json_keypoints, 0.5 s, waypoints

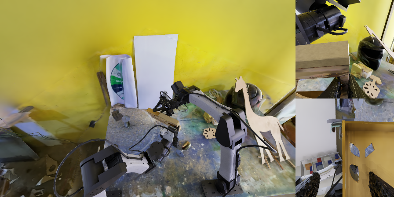R 360 -11 233, -17 89 -42, 4 -42 -91, 64. L 254 -105 234, 72 -68 12, -69 -71 13, 10. Camera -59 71 810, 68 -5 -73, -9 -100 -2
{"right": {"points": [381.4, -118.3, 283.2, 358.9, 6.2, 271.5, 362.0, -28.6, 195.3]}, "left": {"points": [167.2, -23.1, 219.5, 243.1, -115.8, 236.3, 264.0, -94.5, 232.3]}}

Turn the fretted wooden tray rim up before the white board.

{"right": {"points": [381.9, -116.5, 285.9, 361.3, 2.0, 260.0, 364.0, -20.7, 210.8]}, "left": {"points": [166.9, -22.7, 220.3, 245.7, -112.4, 236.1, 259.6, -98.4, 233.5]}}
